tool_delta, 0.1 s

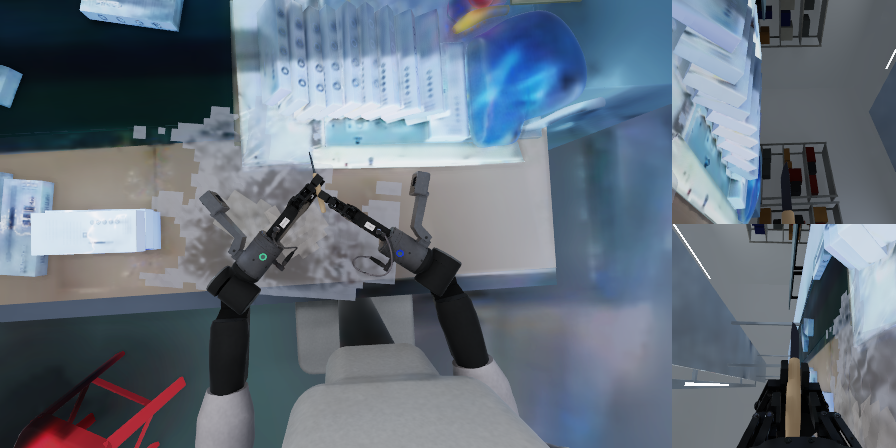R -18 560 63, -85 0 53, 0 100 0, 26. L -34 560 94, 62 0 78, 0 -100 1, 12. Camera 701, 0 100 2, 100 0 0

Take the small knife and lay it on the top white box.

R499498491500500500507 L505501494500500500488
